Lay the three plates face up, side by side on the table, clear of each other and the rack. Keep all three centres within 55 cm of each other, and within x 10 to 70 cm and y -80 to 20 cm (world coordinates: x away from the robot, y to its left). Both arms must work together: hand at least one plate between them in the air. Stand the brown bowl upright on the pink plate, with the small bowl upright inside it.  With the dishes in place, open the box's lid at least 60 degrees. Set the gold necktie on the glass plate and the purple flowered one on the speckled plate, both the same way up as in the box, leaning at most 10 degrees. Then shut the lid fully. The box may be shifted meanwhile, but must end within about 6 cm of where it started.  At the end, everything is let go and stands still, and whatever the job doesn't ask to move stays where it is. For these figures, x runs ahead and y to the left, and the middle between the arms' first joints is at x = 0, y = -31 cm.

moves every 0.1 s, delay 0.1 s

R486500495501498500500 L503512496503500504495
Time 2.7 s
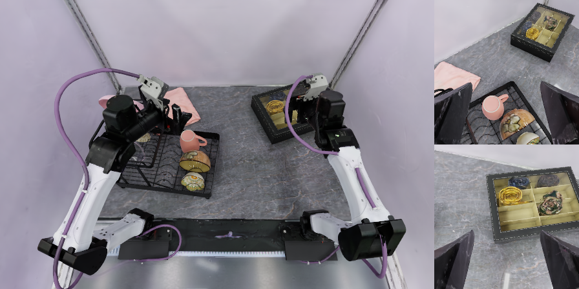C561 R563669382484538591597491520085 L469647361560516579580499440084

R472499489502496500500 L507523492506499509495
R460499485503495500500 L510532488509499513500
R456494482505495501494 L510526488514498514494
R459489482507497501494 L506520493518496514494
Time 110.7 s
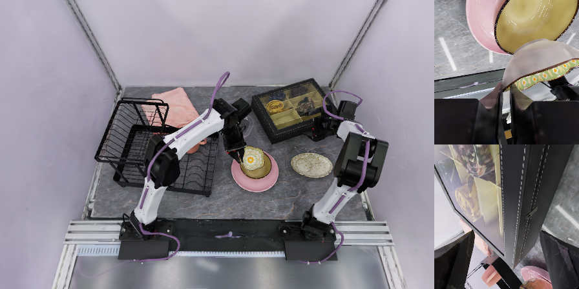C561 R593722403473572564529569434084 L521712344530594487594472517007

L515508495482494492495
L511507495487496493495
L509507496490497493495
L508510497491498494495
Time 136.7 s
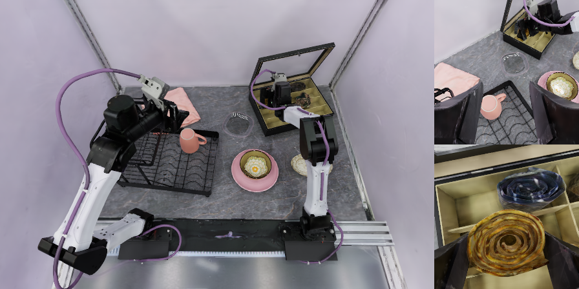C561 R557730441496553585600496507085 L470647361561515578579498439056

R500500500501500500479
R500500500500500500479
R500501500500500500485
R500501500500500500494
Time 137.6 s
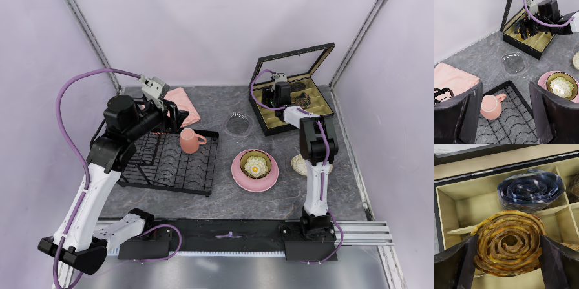C561 R557730441496552585600496507069 L470647361561515578579498439056

R500477499
R500463499
R500450498
R501433495
R502419491
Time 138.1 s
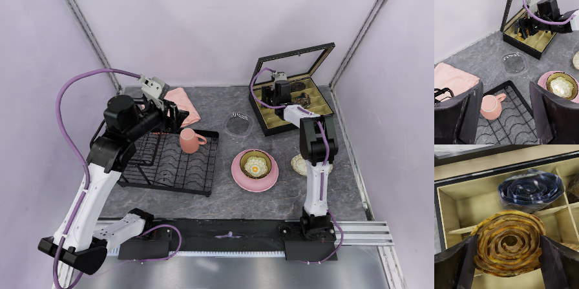C561 R557728441497555584600496507069 L470647361561515578579498439056

R503426491
R497434479
R492448469
R491462471
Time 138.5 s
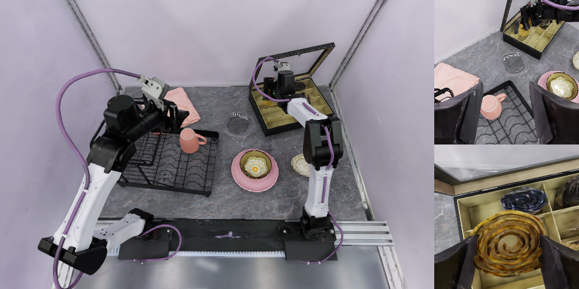C561 R556713438497553585600496507069 L470647361561515578579498439056

R484471466
R480475466
R478480462502502500490
R470476469504503501490
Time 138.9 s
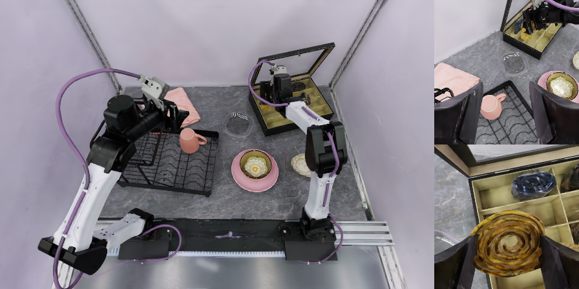C561 R550713427496557582599495509069 L470647361561515578579498439056

R465471478506504501490
R464471485507505502490
R464475487506505502490
R465477487505506502490
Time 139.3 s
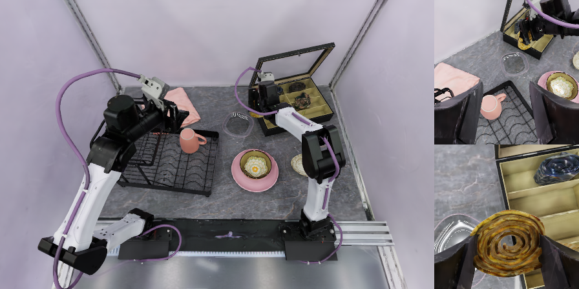C561 R536712420496556582599494509069 L470647361561515578579498439056

R465479488505506502490
R465483490505506501490
R464488491504506501490
R471491495503506501490
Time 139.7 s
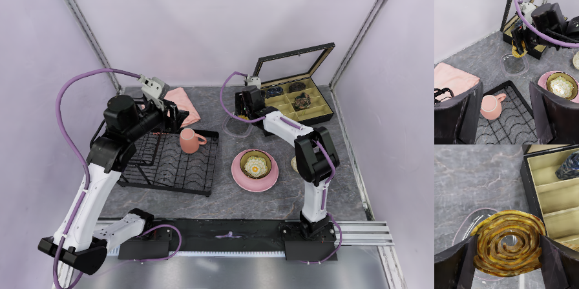C561 R522710416497554584600495507069 L470647361561515578579498439056

R480506497502506500490
R489516499501506500490
R495516501501506500490
R499515503502504500490
